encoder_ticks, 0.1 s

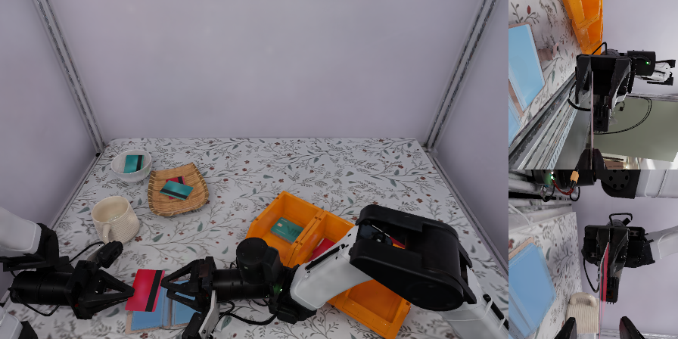R joints 69 133 69 59 -23 -91, 150 175 101, -3 100 -9, 1 9 100, 33. L joints 9 96 26 -66 80 45, 135 253 107, 2 -99 -12, 3 -12 99, 0. Camera -165 -3 668, 76 3 -65, 3 -100 -2
2833,3562,2833,2716,1791,1017,33,2148,3142,2342,1299,2955,2555,0

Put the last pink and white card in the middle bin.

2841,3576,2868,2687,1803,1017,34,2148,3142,2342,1299,2955,2555,0
